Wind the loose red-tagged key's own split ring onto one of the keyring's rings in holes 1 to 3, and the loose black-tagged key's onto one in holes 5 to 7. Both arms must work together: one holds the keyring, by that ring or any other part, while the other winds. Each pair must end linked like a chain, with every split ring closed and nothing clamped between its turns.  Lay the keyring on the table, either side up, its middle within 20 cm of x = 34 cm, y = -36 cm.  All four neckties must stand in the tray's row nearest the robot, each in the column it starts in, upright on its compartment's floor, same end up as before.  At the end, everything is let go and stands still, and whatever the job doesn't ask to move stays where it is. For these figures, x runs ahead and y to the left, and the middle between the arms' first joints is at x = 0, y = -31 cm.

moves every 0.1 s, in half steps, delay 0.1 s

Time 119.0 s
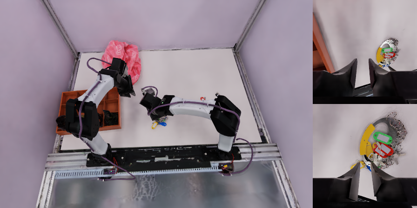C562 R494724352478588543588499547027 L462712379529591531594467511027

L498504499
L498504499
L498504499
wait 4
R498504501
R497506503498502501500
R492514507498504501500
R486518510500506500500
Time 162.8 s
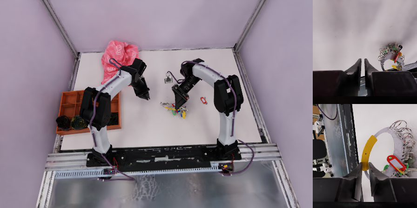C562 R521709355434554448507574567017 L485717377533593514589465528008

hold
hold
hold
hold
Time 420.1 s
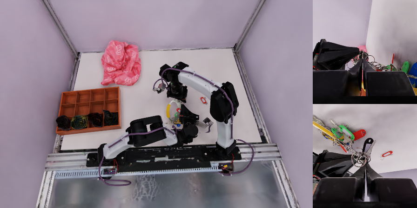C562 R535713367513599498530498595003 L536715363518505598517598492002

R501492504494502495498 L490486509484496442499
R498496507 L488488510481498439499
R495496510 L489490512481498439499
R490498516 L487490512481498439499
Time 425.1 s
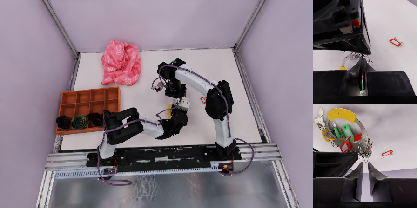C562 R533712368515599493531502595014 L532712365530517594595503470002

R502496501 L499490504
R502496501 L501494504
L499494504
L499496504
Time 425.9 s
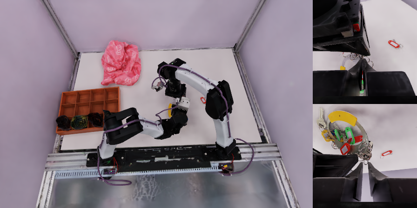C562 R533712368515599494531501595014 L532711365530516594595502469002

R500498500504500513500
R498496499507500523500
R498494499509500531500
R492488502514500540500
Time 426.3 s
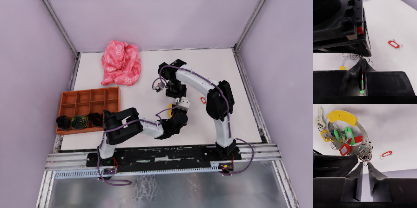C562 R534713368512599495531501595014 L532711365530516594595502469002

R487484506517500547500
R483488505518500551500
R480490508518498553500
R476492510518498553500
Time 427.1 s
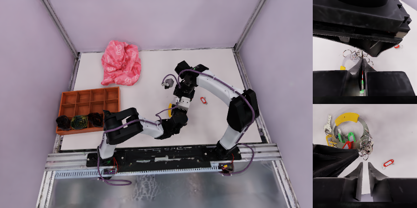C562 R537711367476597506533502595014 L532711365530516594595502469002

R472488511518496551500
R472488511517494547500
R472488511515494543500
R472486511514494533500
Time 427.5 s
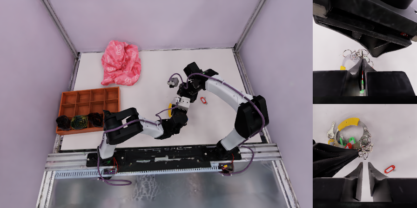C562 R537712367461591511533503594014 L532711365530516594595502470002

R474486510512494526500
R475488508510496520500
R479490506507496517500
R482490503507496515500
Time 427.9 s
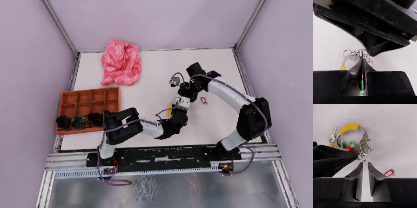C562 R535711368456589513532502595014 L532711365530516594595502470002

R484490503507498515500
R488490502506498513500
R492492502505498509500
R493494504
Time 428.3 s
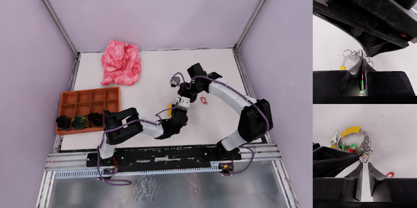C562 R534710368451586515530501595014 L532711365530515594595502470002

R497500503
hold
R502504499
R504504499
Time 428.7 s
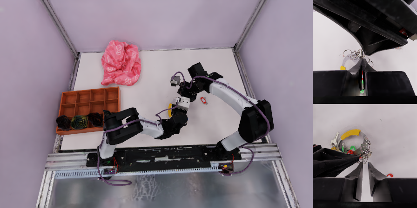C562 R533709368449585515530501595014 L532711365530515594595502470002

R504504499
R502504499
R501504498
R501504498
R501504498
R501504498
R502504499499502502500
R502504499501502510500
R500504500503502518500
R498498501508500525500
R490484507514500533500
R485472511521498540500
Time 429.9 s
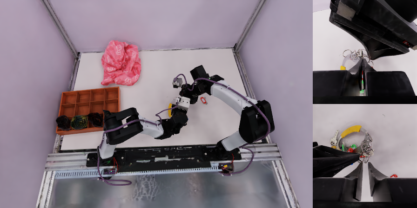C562 R535714367445582514532505595014 L532711365530515594595502470002

R481472514522496544500
R481472514522496544500
R479472515522496545500
R479472515522496545500
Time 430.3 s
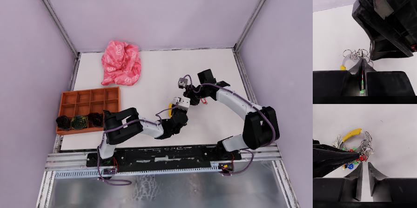C562 R536714367432571520533505594014 L532711365530515594595501470002

R479468515522496545500
R481466514522496545500
R481466512522496544500
R483464512519496542500
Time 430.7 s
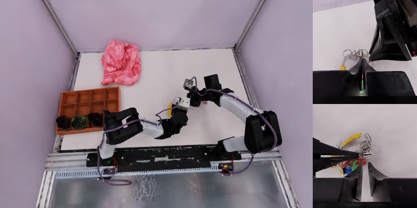C562 R536714367421557524532504595014 L532711365530515594595502470002

R483464512518496538500
R483464512517496535500
R484464509516496526500
R484464509515494521500
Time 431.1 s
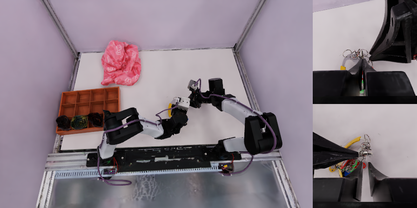C562 R535715367415545527532505594014 L531711366529515595596502471002

R485464507513494515500
R487466506510494512500
R489472504507496510500 L503500497
R490474503507498508500 L503500497
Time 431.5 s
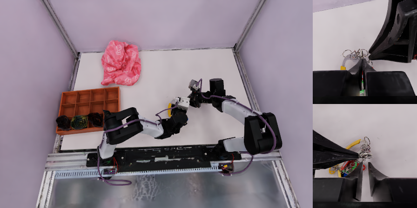C562 R535713368413542527531503595014 L531711366528515595596502471002

R492478502506498506500 L503500497
R496486501 L503500497
R498496501
hold
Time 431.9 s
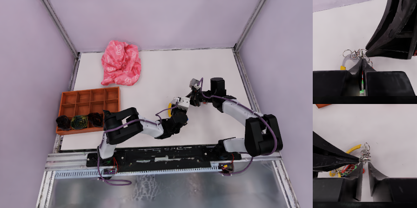C562 R533709369411537527529501596014 L532711366529516594595502470002

R502506499
R502506499
R502506499
R502506499
R502506499
R502506499
R502506499
R502504499
R502504501498500499486
R502504501498500499486
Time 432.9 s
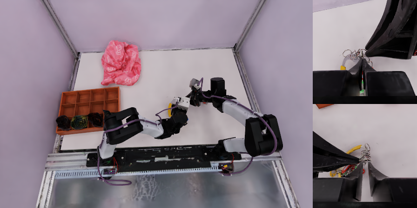C562 R533709368411538527530501596009 L532711366529516594595502470002

R502504501498502499491
R504502505
R504500505
R504500505
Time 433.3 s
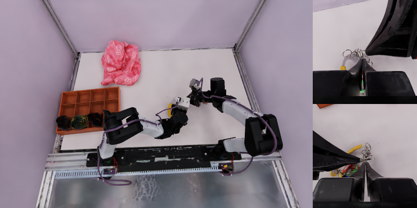C562 R533710368411538526529502596004 L531711366529516594595502470002

R503500503
R503500503
R503500503
R503500503
R501500504
R501500504
R501500504
R501500504
R501500504
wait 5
R501498502500500492497
R499498504497500484497
R499498504495500476497
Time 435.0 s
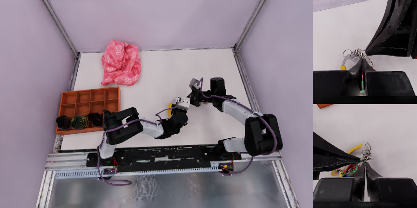C562 R534709368412540526530505595004 L532711366529516594595502470002

R497502503495498470497
R497504505497498463497
R499504504498498459497
R501504504497498457497
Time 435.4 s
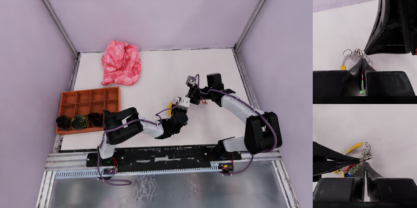C562 R533709369418553523531507595004 L532711366529515595596502471002

R503504503497498455497
R503504503494498454497
R504504505494498454497
R504504505494496454497
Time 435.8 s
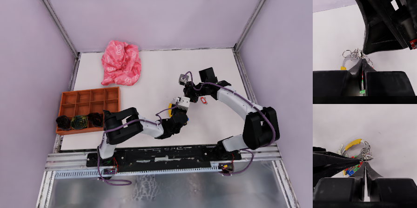C562 R532709369431570518532506595004 L532711366529515595596502471002

R506504505496496453497
R506504505497496455497
R507504504497496455497
R507504504497496457497
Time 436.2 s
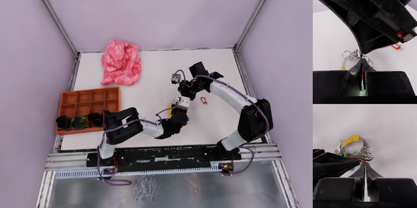C562 R531709369446583512531506595004 L532711366529515595596501471002

R509502503496498459497
R509502503497498463497
R509502503498500465497
R509500503501500475497
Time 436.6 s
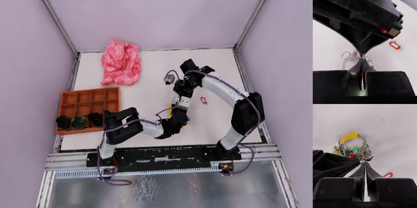C562 R530710370461592507530505595004 L532711366529515595596501471002

R509500503504500484497
R509498503503500491497
R507498504505500494497
R506498505505500494497 L496502501
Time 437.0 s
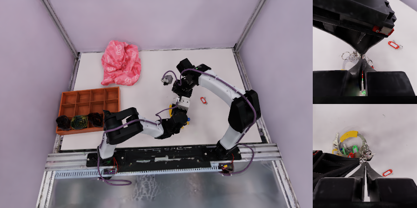C562 R530710369465594506530505595004 L532711366530515594595501469002

R506498505505500494497 L496502501
R506498505505500494497 L494502502
R506496505505500496497 L494502502
R506496505 L496502501
